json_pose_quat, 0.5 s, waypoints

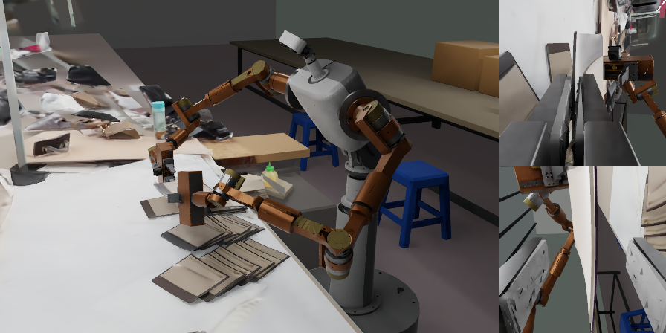R 733 -76 217, -5 100 -5, 0 -5 -100, 36. L 771 145 240, 19 -93 -30, -7 -32 95, 1. Base. Head -8 57. Camera 1062 1571 862, -33 -88 -34, -94 35 0
{"right": {"position": [0.733, -0.076, 0.217], "rotation": [0.689, -0.724, -0.017, 0.020], "gripper": 0.036}, "left": {"position": [0.771, 0.145, 0.240], "rotation": [0.583, 0.806, 0.027, 0.099], "gripper": 0.001}, "base": [0.000, 0.000, 0.000], "head": [-0.132, 0.999]}

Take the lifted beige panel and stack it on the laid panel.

{"right": {"position": [0.732, -0.062, 0.213], "rotation": [0.689, -0.724, -0.020, 0.022], "gripper": 0.034}, "left": {"position": [0.771, 0.146, 0.240], "rotation": [0.584, 0.805, 0.027, 0.099], "gripper": 0.000}, "base": [0.000, 0.000, 0.001], "head": [-0.130, 0.998]}
